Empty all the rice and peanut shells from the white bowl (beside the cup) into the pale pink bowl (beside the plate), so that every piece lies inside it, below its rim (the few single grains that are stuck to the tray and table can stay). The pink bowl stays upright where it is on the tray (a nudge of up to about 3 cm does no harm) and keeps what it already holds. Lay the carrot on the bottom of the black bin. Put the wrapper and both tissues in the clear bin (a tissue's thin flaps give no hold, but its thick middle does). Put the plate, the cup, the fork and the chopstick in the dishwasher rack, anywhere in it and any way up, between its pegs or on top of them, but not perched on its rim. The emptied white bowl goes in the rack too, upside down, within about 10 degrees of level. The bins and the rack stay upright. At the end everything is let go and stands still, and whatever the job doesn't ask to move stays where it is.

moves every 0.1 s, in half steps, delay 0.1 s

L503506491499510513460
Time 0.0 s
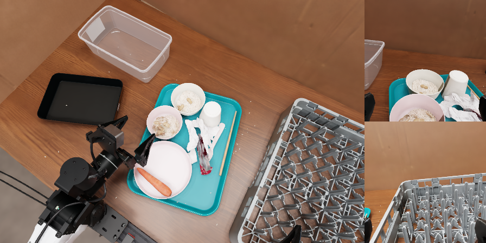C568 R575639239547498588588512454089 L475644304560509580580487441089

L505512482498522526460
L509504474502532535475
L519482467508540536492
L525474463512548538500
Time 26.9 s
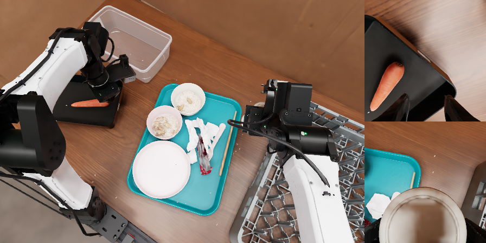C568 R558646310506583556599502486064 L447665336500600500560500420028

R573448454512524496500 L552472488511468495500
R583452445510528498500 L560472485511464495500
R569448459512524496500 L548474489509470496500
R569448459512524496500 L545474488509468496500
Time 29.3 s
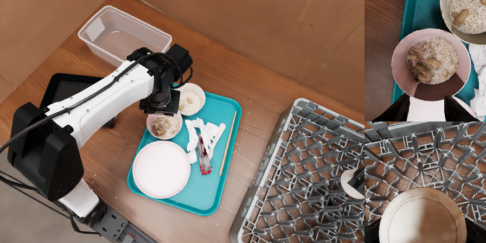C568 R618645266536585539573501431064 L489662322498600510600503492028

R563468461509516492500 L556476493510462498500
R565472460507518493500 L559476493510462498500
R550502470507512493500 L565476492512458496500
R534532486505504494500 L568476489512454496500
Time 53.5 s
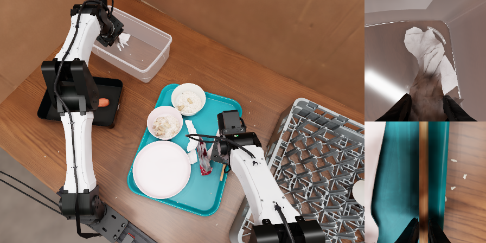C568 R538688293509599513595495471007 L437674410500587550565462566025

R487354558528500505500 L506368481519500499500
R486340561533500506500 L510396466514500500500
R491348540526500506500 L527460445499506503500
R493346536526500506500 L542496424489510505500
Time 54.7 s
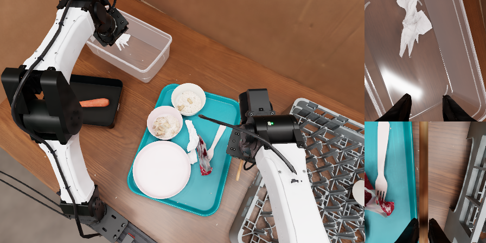C568 R546657287510599513594495465007 L451652386505586551575462555025

R524456469512504511500 L539506441494510512500
R521454471512504511500 L540506438494510512500
R525458466511504512500 L538514428491512511500
R536464451508506512500 L541516416489512512500
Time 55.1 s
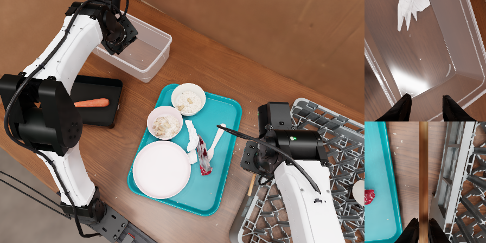C568 R553656278509599509592496461007 L459651377506587549579466551025

R524462469511504509500 L532512434492510510500
R522462468511502509500 L534512433491510511500
R524464461511502509500 L535516424489510512500
R537466448510506510500 L540520414487512514500
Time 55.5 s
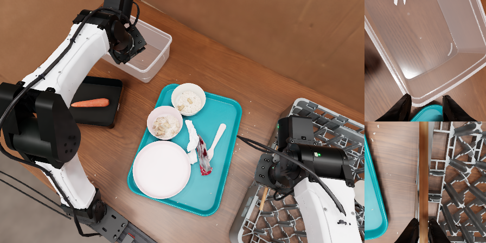C568 R560656269507600506590496457007 L466651368507589545584470546025

R523464470511504509500 L532516434492510510500
R522466472511502509500 L529514433492508510500
R524472469511502509500 L531518425491508511500
R536474453508506509500 L534520416487510514500
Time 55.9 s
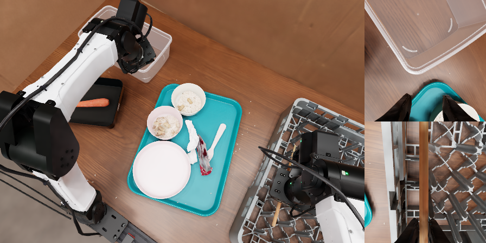C568 R566655260506600502588496453007 L473652358507591542588474540025

R522470472512502506500 L529516433491506511500
R511484488513500505500 L526516436492504510500
R507502495513498505500 L528520427491504511500
R510514493513500505500 L533522414489506512500
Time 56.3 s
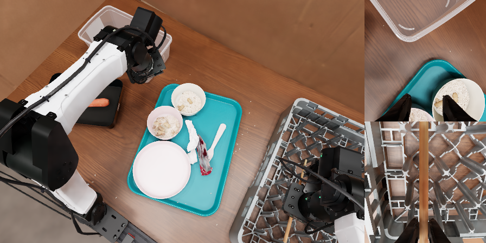C568 R571657252504600499587495451007 L480652349507593537592479534025

R507502503515500504500 L525518434492504510500
R501510512518500505500 L522516434492504510500
R496522522519498504500 L525518427491506511500
R494538519517500503500 L530520416489506512500
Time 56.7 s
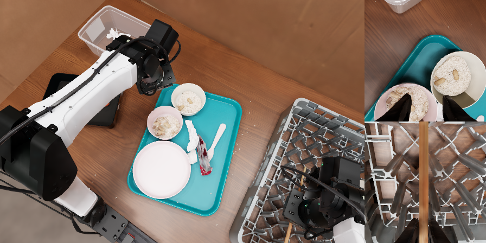C568 R572664250504600499587496451007 L487653339507594533594483529025

R494520519515500504500 L523518435492504510500
R495498521513500505500 L520518438492502510500
R495484525515500504500 L521520429492504513500
R497482527515500504500 L528520417492506513500
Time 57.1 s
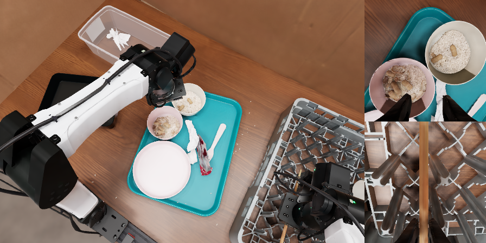C568 R572669249504600499587496451007 L493654330506596528596487523025

R497482527515500504500 L520518435495504511500
R497482527515500504500 L516518438495502511500
R497482527515500504500 L519518433494504512500
R497482527515500504500 L526520421492506513500
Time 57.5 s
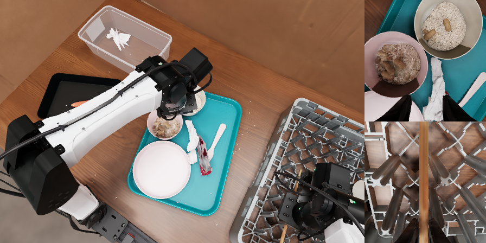C568 R572669249504600499587496451007 L500654320506597525598489517025

R497482524514500503500 L519516440494504512500
R499482520511500502500 L520518445495504511500
R501482516510500500500 L528520439494506512500
R505482514509500499500 L537522431494508512500
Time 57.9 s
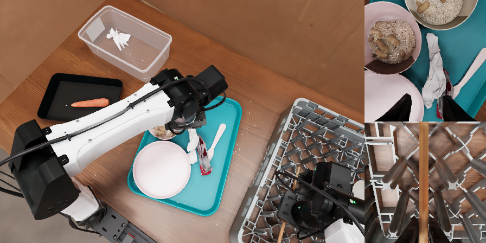C568 R571669250501600502587500451007 L506655310504598521599493511025

R505482514508500497500 L543540432494506512500
R505482514508500497500 L538554439495502511500
R505482514508500497500 L530558448495500511500
R505482514508500497500 L516562460497498509500
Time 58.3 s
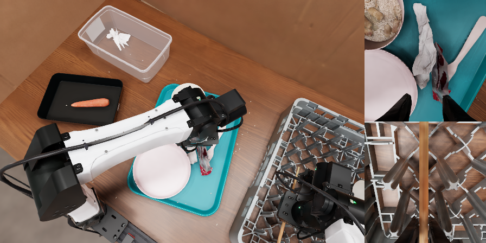C568 R571669250501600502587500451007 L513659299503598518600496504025

R505482514508500497500 L506566469497496509500
R505482514508500497500 L492570474496494512500
R505484514508500497500 L487568475496494512500
R504486512506500498500 L487560477496496512500
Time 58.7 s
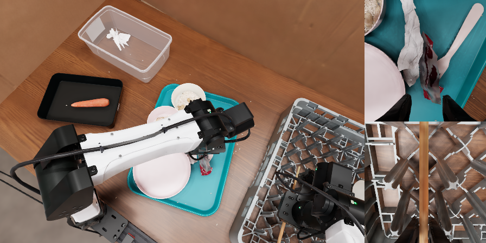C568 R571668251502600503587500451007 L517664297504598518600495505025

R503490508 L485554479497496514500
R502494506 L485552479497498514500
R502494506 L485552479498498511500
R501494504 L485552481498496511500
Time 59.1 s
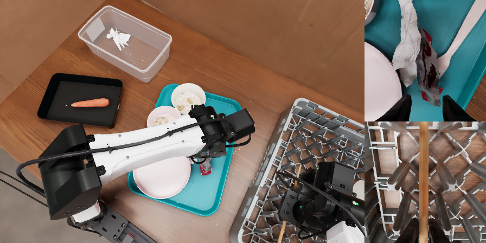C568 R571667251502600504587500451007 L518667295504598518600495504025

R501496504 L482550481499496513500
R502496503 L480544482499496513500
R502496503 L480540485499498513500
R501496504 L479536488499498513500
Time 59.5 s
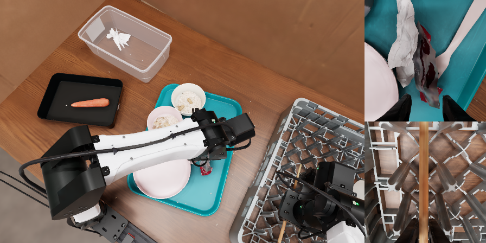C568 R571667251502600504587500451007 L518669295504598517600495505025

R502496503 L479536488499498513500
R502496503 L478536489499498513500
R502496503 L478536489499498513500
R502496503 L479536488499498513500
R502496503 L479534488499498513500
R502496503 L479534488499498513500
R499496503 L480534489499498513500
L479534488499498513500
L479534488499498513500
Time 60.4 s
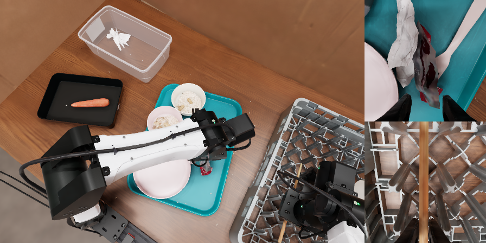C568 R572667252502600505587501451007 L518670294504598517600495505025

L480534489499498513500
L480534489499498513500
L480534489499498513500
L480532489499498513500
L480532489499498513500
L482528491500498510500
L483522493501498509500
L483522493501498509500
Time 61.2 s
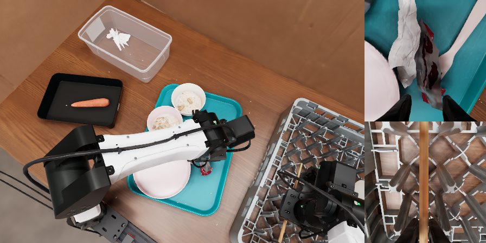C568 R572667252502600505587501451007 L518671294502599516600497505025

L485520493500498507500
L485518493500498507500
L485518493500498507500
L487518495500498507500
L487518495500498507500
R500508500 L487538495500498507500
R500516500 L488556496500498507500
R500524500 L485572496500498510500
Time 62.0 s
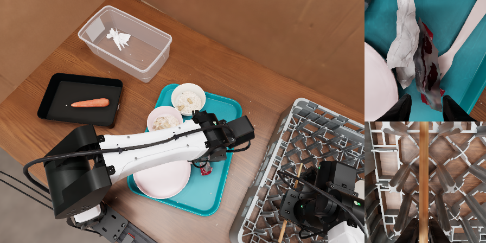C568 R572667252502600506587501451007 L519673294504598517600495505025

R498532497 L481576494499498513500
R495532489 L481558494500498510500
R493540483492500503500 L479540495500498510500
R490544482491500504500 L482528495501498509500
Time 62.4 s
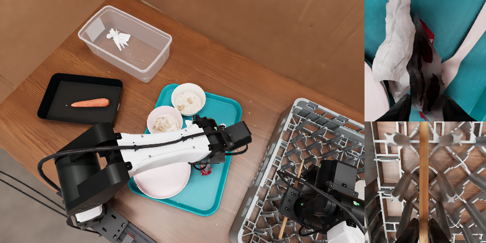C568 R573667254504599509587501451007 L518681294502599516600497505025

R490546482491500504500 L483528497501498509500
R492548481491500504500 L481530496501498509500
R491550480489500505500 L481530496501498509500
R490552478489500505500 L481530496501498509500
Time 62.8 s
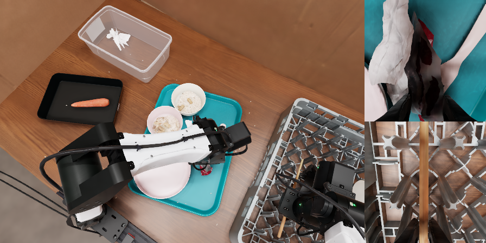C568 R573669255504599510587501451007 L519682294503599516600496505025

R490552478489500505500 L481532496501498509500
R490552478486500505500 L478534496500498510500
R490550478486500505500 L478536496500498510500
R491552480486500505500 L477538494500498510500
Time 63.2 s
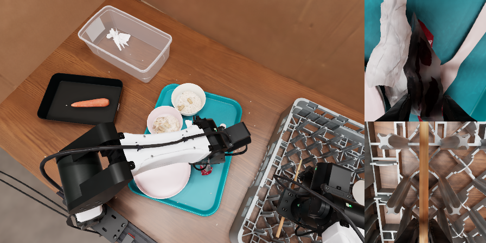C568 R573671255504599511587502451007 L519682295503598517600496505025

R490550478486500505500 L477540494500498510500
R488550476486500505500 L475542493498500511500
R488548476486500505500 L475544493498500511500
R488546476486500505500 L474546491497500514500
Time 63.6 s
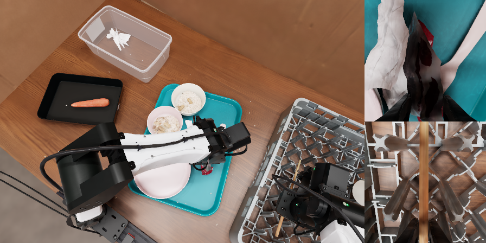C568 R573673255504599511587502451007 L520682295505598518600494505025

R490542478486500505500 L473544489497500514500
R490540478486500505500 L473544489497500514500
R490540478486500505500 L473544489497500514500
R490540478488500504500 L473544489497500514500
R490538478488500504500 L472544491497500514500
R490538478488500504500 L472542491497500514500
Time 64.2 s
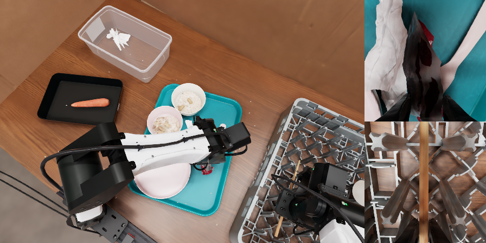C568 R573674255504599511587501451007 L520683295505598518600494505025

R490538478488500504500 L473542489497500514500
R490538478488500504500 L473542489497500514500
R488538476486500505500 L472542491497500514500
R488536476486500505500 L472542491497500514500
R490536478488500504500 L473542489497500514500
R490536478488500504500 L473542489497500514500
R488536476486500505500 L473542489497500514500
R488536476486500505500 L472542491497500514500
R490536478488500504500 L472542491497500514500
R490536478488500504500 L472542491497500514500
R490536478486500505500 L473542489497500514500
R488536476486500505500 L473542489497500514500
R490536478488500504500 L473542489497500514500
R490536478488500504500 L472542491497500514500
R490536478486500505500 L472542491497500514500
R488536476486500505500 L472542491497500514500
R490536478488500504500 L473542489497500514500
R490536478488500504500 L473542489497500514500
R488536476486500505500 L473542489497500514500
R490536478486500505500 L472530488497500514500
R490536478488500504500 L474520487497500514500
R490536478488500504500 L474512487497498514500
R490536478486500505500 L476506487498498511500
R488536476486500505500 L478502489498498511500
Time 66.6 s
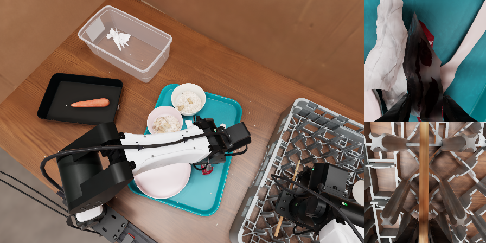C568 R573674255504599511587502451007 L520682295504598518600495505025

R490536478488500504500 L479498488497498509500
R490536478488500504500 L482494488498498508500
R490536478488500504500 L490490490
R490536478488500504500 L495488493
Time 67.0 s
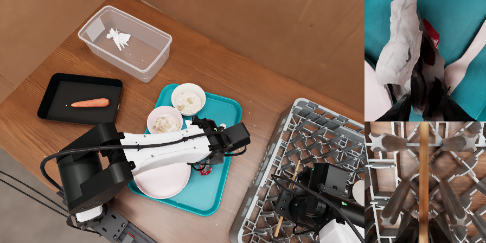C568 R573674255504599511587502451007 L516682294499599516600500506025

R488536476486500505500 L502486496
R492530481489500505500 L505486497
R495520489494500502500 L506486498
R494512492 L506488498
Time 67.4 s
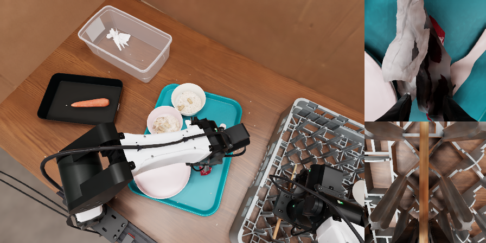C568 R572677253503600507587501451007 L516682293498599516600501506025

R494512492 L506488498
R495510493 L506488498
R497510495 L504488499
R497510495 L504488499
R497510495 L504488499
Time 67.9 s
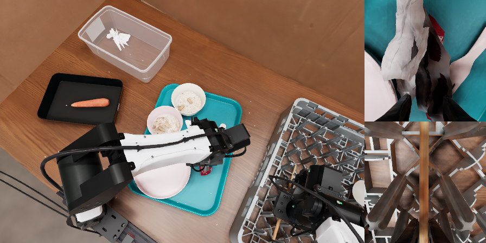C568 R572677253503600507587501451007 L516682293498599516600501506025

R497510495 L504488499
R497510495 L504488499
R497508495 L503490501
R498506497 L503490501
R499504498 L503490501
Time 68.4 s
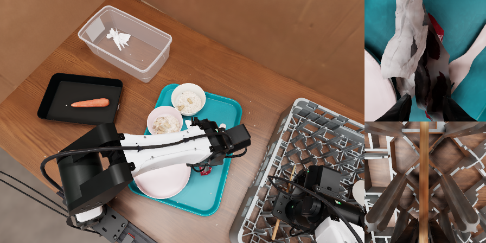C568 R572678252502600506587501451007 L516682293498599516600501506025

R499504498 L502490503
R499504498 L502490503
L502490503
L501490502
L501490502
L502490503
L502492503
L502492503
L501492502
L501492502
L501492502
L501492502
L497498502
L494506502501500502500
L488514501499500506500
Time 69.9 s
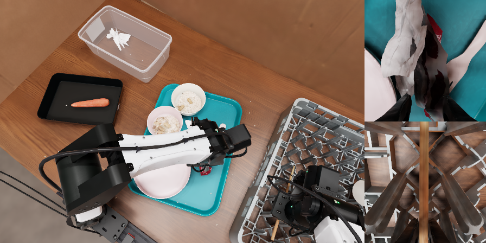C568 R571678252502600506587501451007 L517681293499599516600500506025

L483520500497500509500
L483526500497500509500
L482528498495500511500
L482530498495500511500
L482532498497500509500
L483532497497500509500
L482532495495500511500
L479532495495500511500
L481532496495500511500
L481532496495500511500
L479532495495500511500
L482532495495500511500
L481532494495500511500
L482532495495500511500
L481532496495500511500
L481532496495500511500
L482532495495500511500
L482532495495500511500
L482532495495500511500
L482532495495500511500
L482532495495500511500
L483526497497500509500
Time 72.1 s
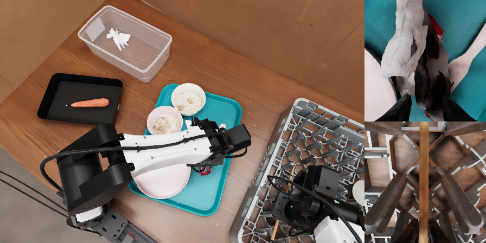C568 R571678252502600506587501451007 L516682293497599515600502506025

L486518497497500507500
L489510498
L489510498
L490510500
L489508498
L489508498
L490510500
L492508498
L491514501
L494520502
L492524503
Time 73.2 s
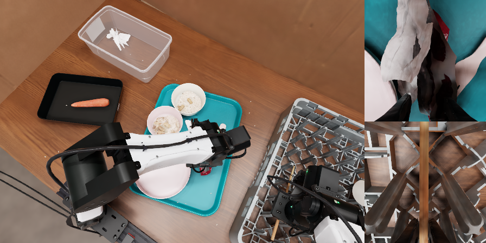C568 R571678252502600506587501451007 L515684292495599515600504506025

L493526505
L493524505
L493522505
R500500500500500500514 L492516506499500503495
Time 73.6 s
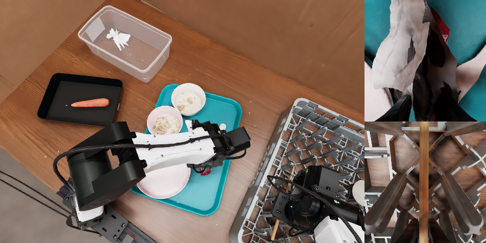C568 R571678252502600506587501451007 L516687293495599515600505506025

R500500500500500500514 L491512504499500503495
R500500500500500500508 L491510504498500501492
L491510504498500501492
L491508504499500503492
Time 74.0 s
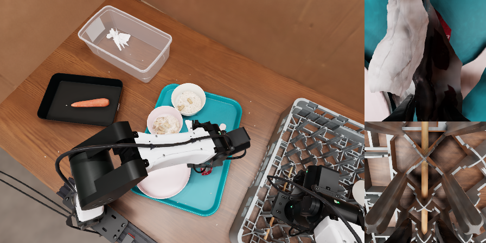C568 R571678252502600506587501451019 L516687293495599515600505506015

L492508503499502503493
L492508503498502501495
L492508503499502503495
L492508503499502503495
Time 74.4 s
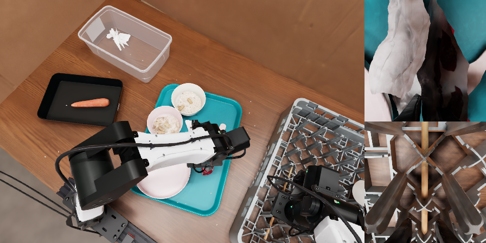C568 R571678252502600506587501451019 L516687293495599515600505506008

L492508503499500503495
L492508503499500503495
L492508503499500503495
L492508503
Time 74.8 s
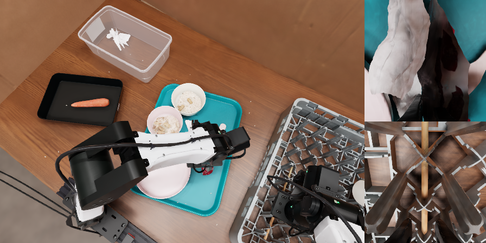C568 R571678252502600506587501451019 L516687293494599515600505506004

L492508503
R503476505 L499484506498500501506
R506452513 L506458508
R507406517 L514414503
R511370526508500497500 L529374499503502493500
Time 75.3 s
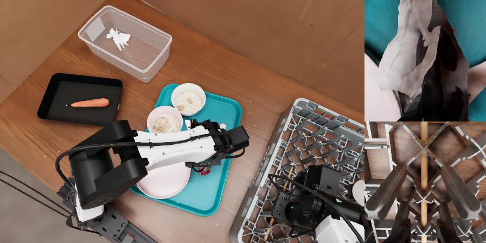C568 R570674250500600500587500451021 L513684293488599512599511507005

R501362533514500495500 L528360509507500485500
R491366536517500496500 L526358521510498479500
R460402537517500500508 L510384542513492476500
R441436541519502504508 L492412562513486476500
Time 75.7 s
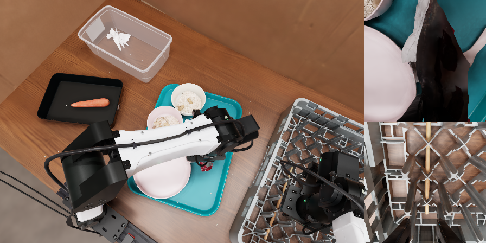C568 R569658254500600501588500452025 L515668295490599513599509508005

R429460535517504507500 L479432568511484480500
R424468531515506511500 L475440573512486482500
R421470530515506511500 L475444573514488481500
R417474531515506514500 L471444578515488483500
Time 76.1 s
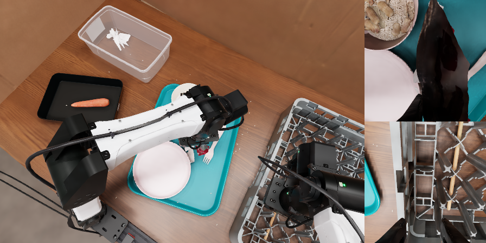C568 R556657258495600502588505453028 L508664306493599515598504519005

R439474525515506511500 L482450559513494484500
R439478525514506513500 L482452559514494485500
R432480525512506511500 L481450564515494483500
R416484526512504514500 L473446577516490481500
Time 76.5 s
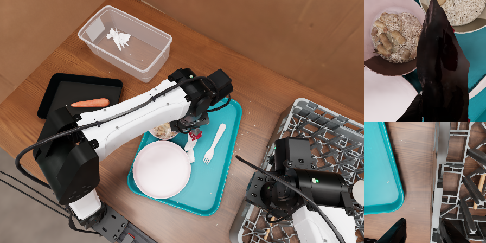C568 R545657262491599506588511454028 L503662316495598517596500527005

R438484519511506512500 L482448559513494484500
R439488520506508513500 L485446559513494484500
R432492521506506513500 L488442567516492481500
R416494526507504514500 L481442581518490480500
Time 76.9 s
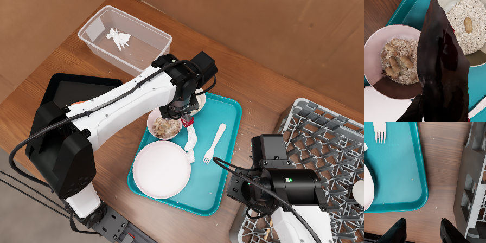C568 R534656265486599510587517454028 L497660326497598521594496534005

R439496520505504514500 L488448560515494483500
R443500520502506513500 L489452558513494484500
R438502523505506514500 L488452564512494482500
R422506527506504515500 L481450581514490481500
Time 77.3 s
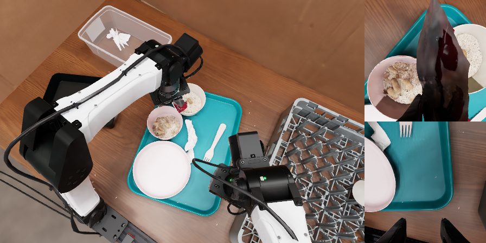C568 R523658268481597513586523454028 L491656336499597525591490540005

R442502518504504512500 L489462561511494485500
R455518512500504510500 L491470560508494487500
R459532514500504507500 L490470566509494484500
R452548511499502506500 L480464580510490483500
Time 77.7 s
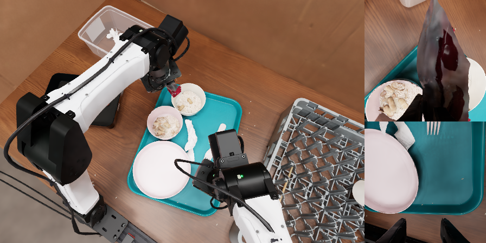C568 R514661272476596517585529455028 L486654346501596529587484546005

R464540501495502503500 L488468560510494486500
R474548498495504503500 L491468560510494486500
R478558503 L491468567511494485500
R475576503 L479466582513490484506
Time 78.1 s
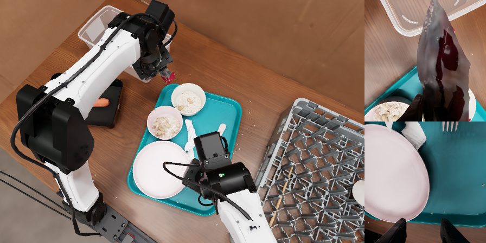C568 R509669274475595517584530455028 L481652356503595532583480552005

R482558495493502500500 L484468562510494486500
R493530493 L487470562510494486500
L487470570511494485500
R499496503 L479472578511490485500
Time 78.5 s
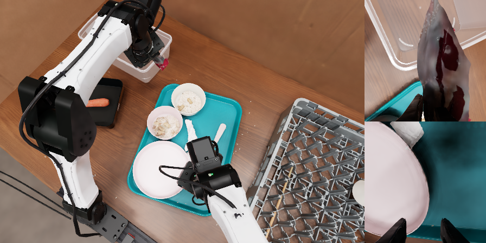C568 R507677273475596514584529453028 L475651367504593536578474557006

L485474559511494488500
L485476559511494488500
L485472566511492485500
L476474582513488484500
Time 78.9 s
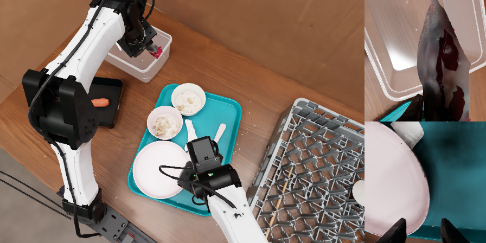C568 R507677273475596514584529453028 L470650377505592540573469561006

L482478559510492486500
L484492555508490487500
L488498560509488484500
L491500560510486483500
